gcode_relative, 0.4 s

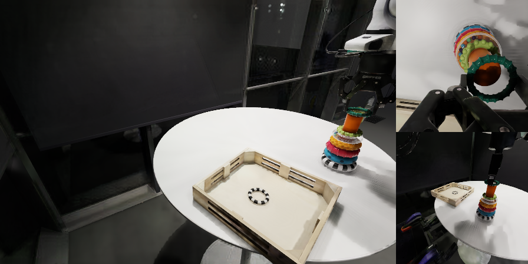R 512 -131 210, -1 0 -100, -93 -37 1, 63. Camera 283 556 444, 77 -42 -47, -50 -87 -4

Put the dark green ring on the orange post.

G91 G1 X-0.1 Y-0.2 Z-0.5 A0.0 B0.0 C0.0 S41.4
